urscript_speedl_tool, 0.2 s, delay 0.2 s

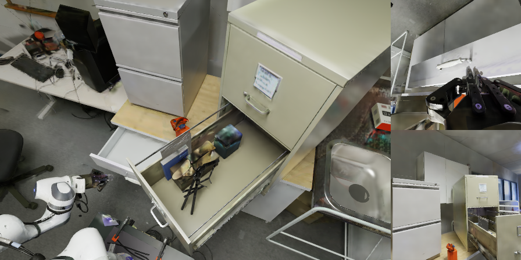R -468 1132 487, 62 65 44, -55 -4 83, 0. Camera 1105, 0 81 58, 100 1 0

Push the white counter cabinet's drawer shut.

speedl(in_tool([0.050, 0.050, 0.095, -0.18, -0.02, -0.22]), a=5)
rq_move(254)
